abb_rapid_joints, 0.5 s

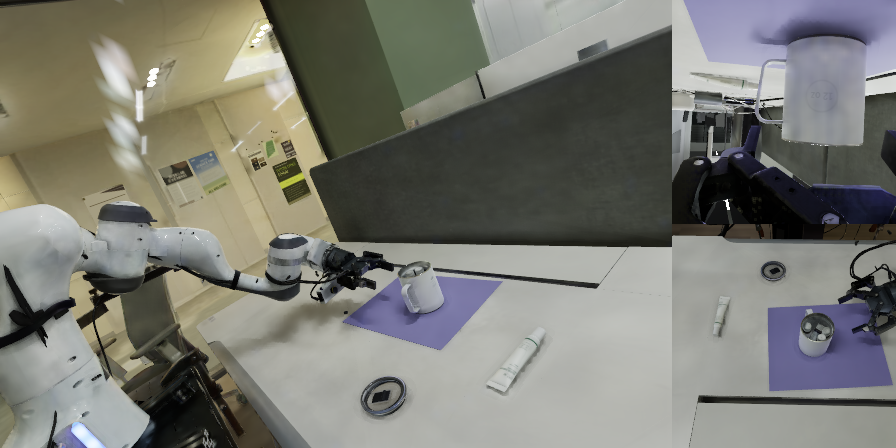R joints 74 92 -59 -97 10 136 107, 632 0 95, 24 -90 -37, 96 27 -2, 89. Camera 169 -671 429, 49 85 -19, 76 -53 -39
MoveAbsJ [73.5,92.2,-59.4,-96.7,9.9,135.5,107.3], vmax, fine, tool0;
g_MoveTo 88.6;

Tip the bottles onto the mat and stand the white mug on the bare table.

MoveAbsJ [67.0,93.8,-58.0,-87.2,3.8,128.8,114.1], vmax, fine, tool0;
g_MoveTo 88.5;
